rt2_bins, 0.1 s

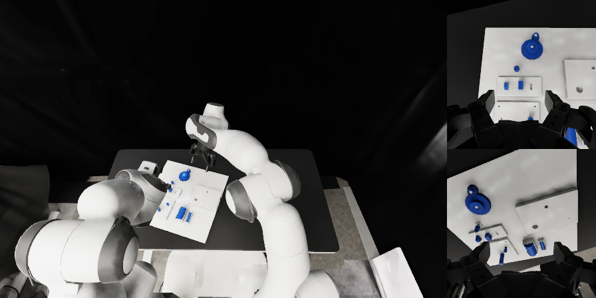R 589 57 171, -37 29 -88, -62 -78 1, 85. L 503 243 159, 45 -15 -88, -33 -94 -1, 67. Camera -62 -61 1132, 62 0 -79, -3 -100 -2

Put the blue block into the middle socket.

0 128 128 128 128 128 128 0 128 128 127 128 129 129 1
